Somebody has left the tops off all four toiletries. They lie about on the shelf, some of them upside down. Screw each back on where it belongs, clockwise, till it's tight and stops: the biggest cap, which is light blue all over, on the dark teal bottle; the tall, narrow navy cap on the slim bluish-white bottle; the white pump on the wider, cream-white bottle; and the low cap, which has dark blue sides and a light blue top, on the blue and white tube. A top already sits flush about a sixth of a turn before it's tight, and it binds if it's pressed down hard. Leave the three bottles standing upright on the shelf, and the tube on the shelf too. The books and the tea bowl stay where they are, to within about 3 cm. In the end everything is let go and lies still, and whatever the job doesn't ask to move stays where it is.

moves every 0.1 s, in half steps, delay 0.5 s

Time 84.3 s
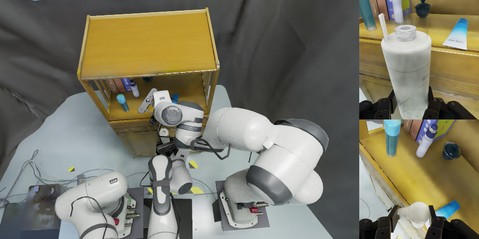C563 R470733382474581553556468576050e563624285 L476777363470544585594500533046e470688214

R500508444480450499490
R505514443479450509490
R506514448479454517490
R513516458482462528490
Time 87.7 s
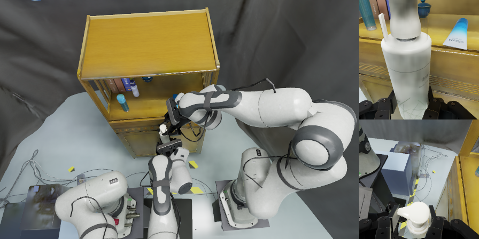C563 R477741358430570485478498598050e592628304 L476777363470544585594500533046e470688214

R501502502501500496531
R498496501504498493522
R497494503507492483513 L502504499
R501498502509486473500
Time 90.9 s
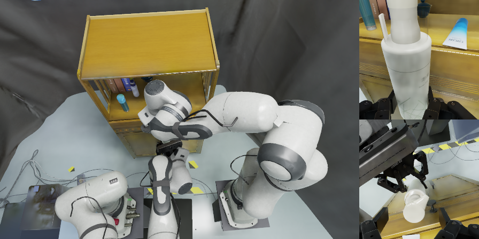C563 R478742360499600501405499532080e568624298 L476777363470544585594500533046e470688214

R498508501500500500460
R498504501500500500460
R496502499500500500460
R498502499498500499464
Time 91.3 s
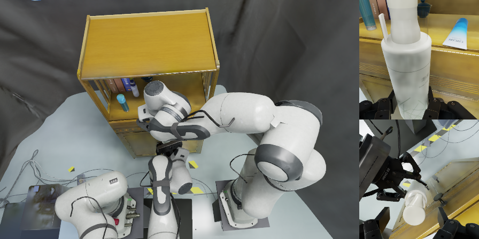C563 R478744359499600501417499556071e567625298 L476777363470544585594500533046e470688214

R498502499498500499467
R498502499498544501467
R498504501499588502467
R499506502500600500490
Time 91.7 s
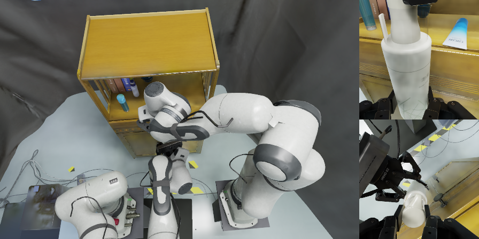C563 R478745359500600501417499556034e566625298 L476777363470544585594500533046e470688214

R498508501500600500490
R498508501500602500490
R500500500500500500490
R500500500500500500490
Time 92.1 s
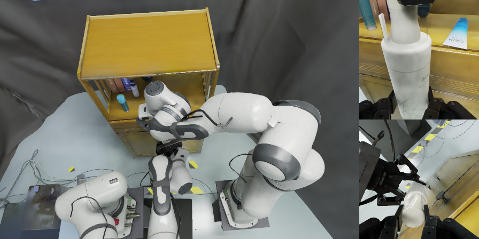C563 R478745359499600500440499580034e565625298 L476777363470544585594500534046e470688214

R502500501498514501490
R502500501500510500490
hold
hold
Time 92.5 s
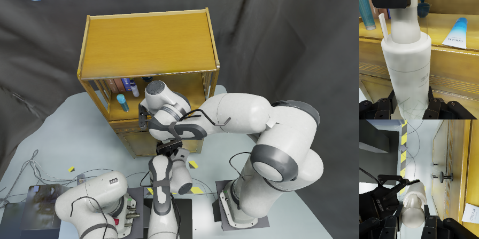C563 R478746360500600501486499599034e564625298 L476777363470544585594500534046e470688214

R501502498500500500523
R502500499500500500523
R502484499500500500523
R504468499500500500521
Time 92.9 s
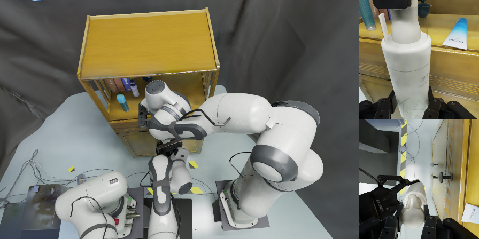C563 R478745360499600501492499600034e564625298 L476777363470544585594500533046e470688214

R527428501499502502512
R549406501499504504500
R585406500498508508500 L498494506
R605426495500510508500 L495488509
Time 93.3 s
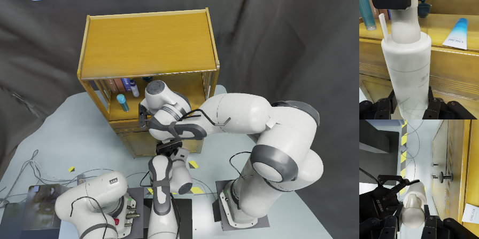C563 R478745360499600501492499600039e566625297 L476777363470544585594500533046e470688214

R619452497499510510500 L483462533
R621458497499510512500 L473444553500496500490
R610470498497510510500 L461426583498494499490
R596478499498508508500 L459424599498492499490
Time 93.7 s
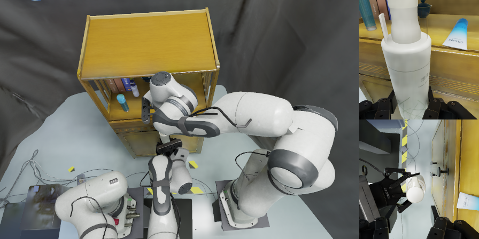C563 R487728360496600500495500600056e580625291 L476777363470544585594500533046e470688215

R559490497498504506500 L456430612498494499490
R535492499 L457444613498494501490
R513498499 L462472610498494499490
L460488610500492500490
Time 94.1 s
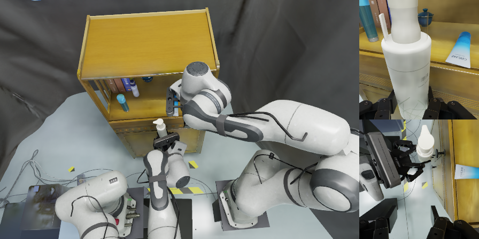C563 R508720359489599500502501600056e600630280 L472768370468543584594499535046e473685219

L464520596
L471540585500496500490
L485546550
L495534528
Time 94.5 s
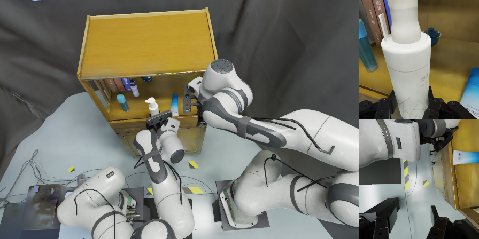C563 R520718359485599499505501600056e609635272 L461754395463544582591499541046e488680241

L503518505
L500510500
L499502504502500501521
L499500502500500500521
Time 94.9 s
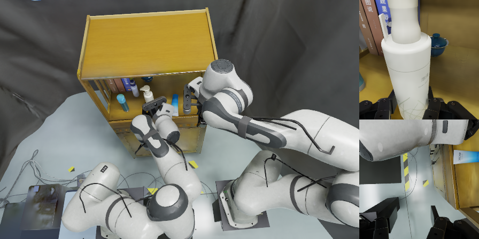C563 R520718359485599499505501600056e610635272 L455759410461545580590499544046e496681260

L501500502500500500521
L501502502500500500516
L501502502500500500507
L499502502
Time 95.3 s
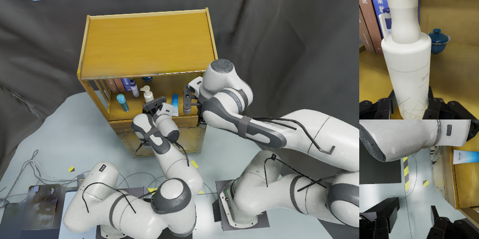C563 R520718359485599499505501600056e610635272 L454763412460545580590500544046e498685264

hold
hold
hold
hold
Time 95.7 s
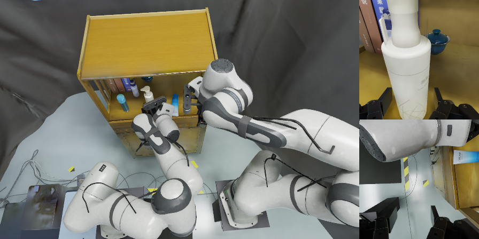C563 R520718359485599499505501600056e610635272 L455762412461544580590499544068e498685264

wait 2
L509492482
L518484463
L533470430501500502500
L539460409505500503500
L540458403507498504500
L537458408509498505500
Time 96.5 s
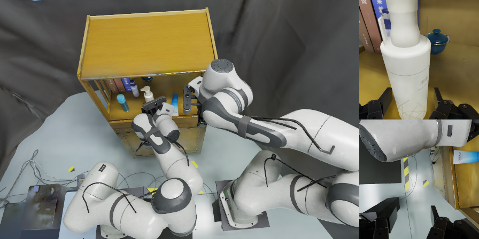C563 R520718359485599499505501600056e610635272 L455763412460544580590499544067e497685262

L527468437508498502500
L518478457
L502490484
L501496498
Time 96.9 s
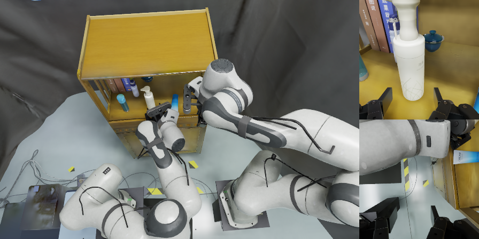C563 R520718359485599499505501600056e610635272 L462757399460542581590500544067e492684246

hold
hold
hold
hold
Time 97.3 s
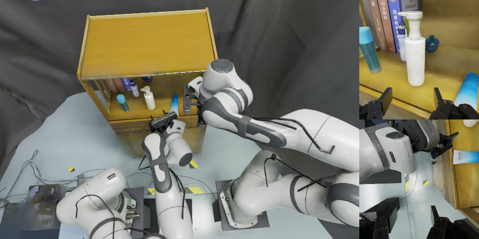C563 R520718359485599499505501600056e610635272 L468751386459538583590499545067e482686227

hold
hold
hold
hold
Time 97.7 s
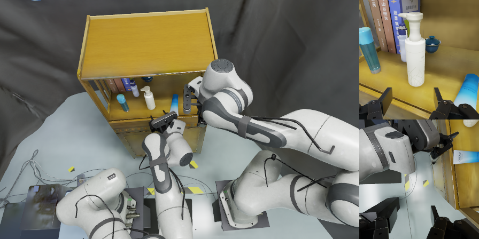C563 R520718359485599499505501600056e610635272 L467751387459538583589499545067e481685227

hold
hold
hold
hold
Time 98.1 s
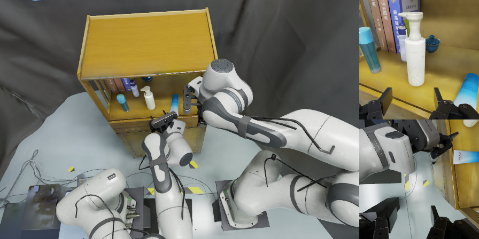C563 R520718359485599499505501600056e610635272 L467751387459538583589499545067e481685227

hold
hold
hold
hold
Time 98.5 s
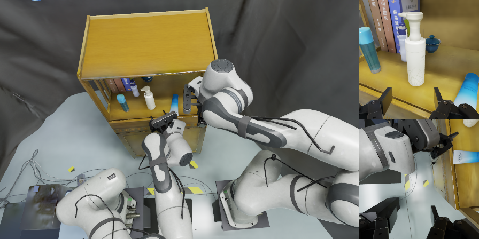C563 R520718359485599499505501600056e610635272 L467751387459538583589499545067e481685227

hold
hold
hold
hold
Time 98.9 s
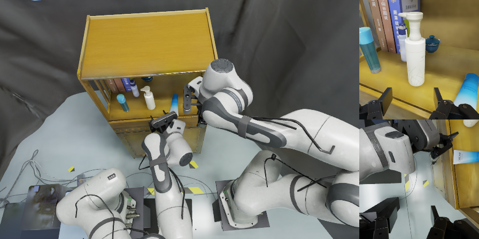C563 R520718359485599499505501600056e610635272 L467751387459538583589499545067e481685227

done
